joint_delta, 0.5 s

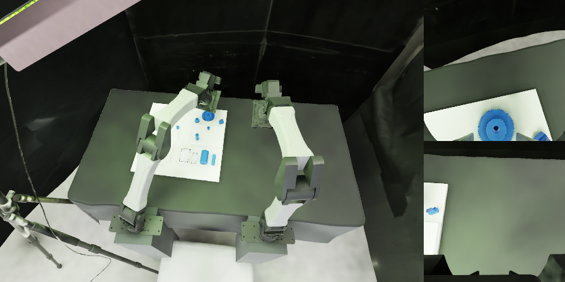R joints 6 96 85 -50 3 5, 379 -213 151, 50 1 -87, 0 -100 -1, 40. L joints -25 136 122 -40 -6 -8, 522 16 68, 58 -16 -80, -27 -96 -1, 56. Camera -170 -43 932, 52 3 -86, 6 -100 1

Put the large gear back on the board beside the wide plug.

R500500500500500500499 L519455554411512522499
